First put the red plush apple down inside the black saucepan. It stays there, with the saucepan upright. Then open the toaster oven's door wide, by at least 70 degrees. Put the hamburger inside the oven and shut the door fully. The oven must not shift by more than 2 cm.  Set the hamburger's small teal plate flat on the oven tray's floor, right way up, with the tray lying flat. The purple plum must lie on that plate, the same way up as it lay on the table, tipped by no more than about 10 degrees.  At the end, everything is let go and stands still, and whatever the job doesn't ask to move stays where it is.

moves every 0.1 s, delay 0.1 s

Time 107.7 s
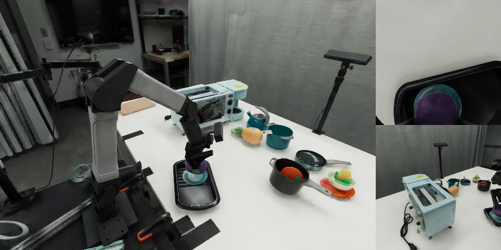C528 R505624396535594495486500401058

R499516500498500503500
R499513499
R499510500
R499509500
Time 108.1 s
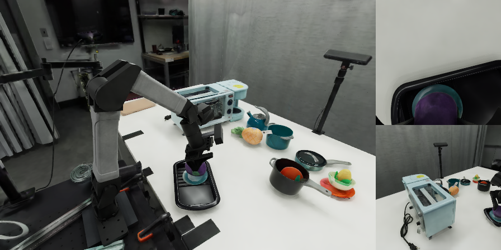C528 R505626396534594495486500401058

R499509499498500502516
R499509499498500502516
R499508499499500502511
R499504500
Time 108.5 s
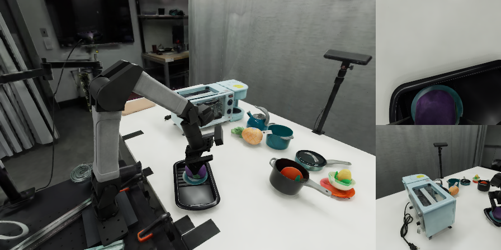C528 R505628396533594494486498401074

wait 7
R499494501
R497488502500499499500
R495479502
R493469502
R491457501
